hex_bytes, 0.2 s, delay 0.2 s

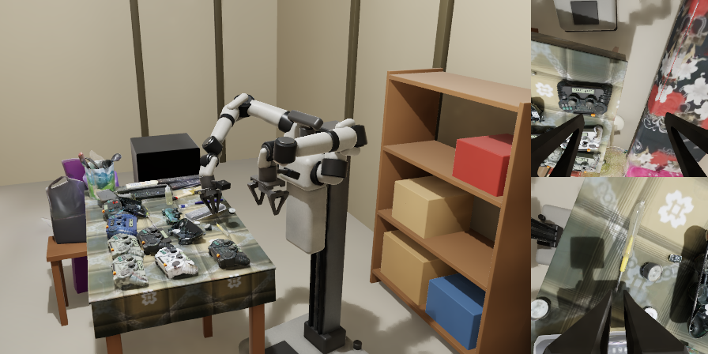R -193 760 1712, 22 93 -29, -72 -5 -70, 13. L 7 605 1396, 0 100 0, 55 0 -83, 89. Base. Camera 816, 0 34 94, 100 0 0

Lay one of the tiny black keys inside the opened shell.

83187C79D83B799648D8A80080080080080080002C800800800
